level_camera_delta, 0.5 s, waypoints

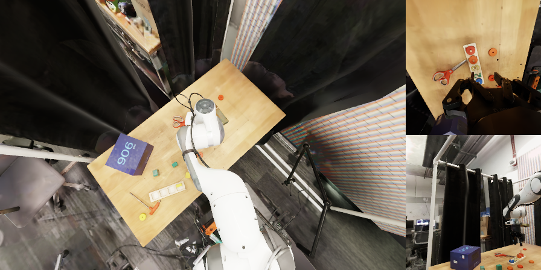R 9 854 210, 1 100 -4, 57 -4 -82, 56. Camera 983, 0 97 23, 100 0 0

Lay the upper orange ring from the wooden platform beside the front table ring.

R502552531505469502499
